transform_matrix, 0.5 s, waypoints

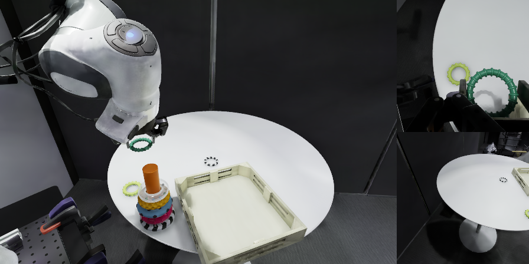R 406 -16 226, 21 52 -83, 92 -38 0, 64. Camera 185 -484 536, 60 63 -49, 72 -69 0
matrix: 0.317 0.924 0.212 0.406 0.767 -0.381 0.516 -0.016 0.558 -0.002 -0.830 0.226; gripper: 0.064

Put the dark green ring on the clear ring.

matrix: 0.343 0.914 0.218 0.388 0.766 -0.406 0.497 -0.089 0.543 -0.003 -0.840 0.232; gripper: 0.042
